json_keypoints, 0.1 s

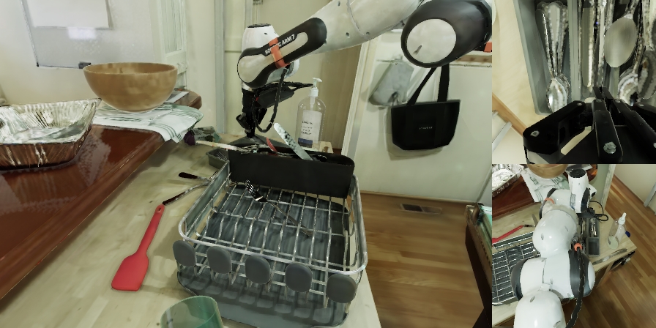R 765 -270 91, 9 -14 -99, 30 95 -11, 3. Camera 384 611 454, 37 -82 -45, -91 -42 3
{"arm": {"points": [753.4, -252.8, 209.7, 761.2, -280.6, 92.6, 768.0, -259.0, 90.2]}}

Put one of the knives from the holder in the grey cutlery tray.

{"arm": {"points": [755.3, -264.0, 195.7, 759.7, -293.1, 78.9, 765.8, -273.9, 76.1]}}
